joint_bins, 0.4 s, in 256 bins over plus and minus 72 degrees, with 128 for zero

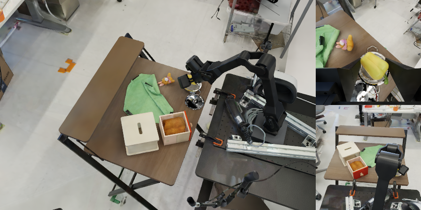R joints -12 117 61 0 17 24, 432 -144 71, 45 -39 -80, -66 -75 0, 57. Camera 214 801 1297, 21 -50 -84, -92 -39 0

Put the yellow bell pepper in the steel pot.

128 130 128 130 127 128 156
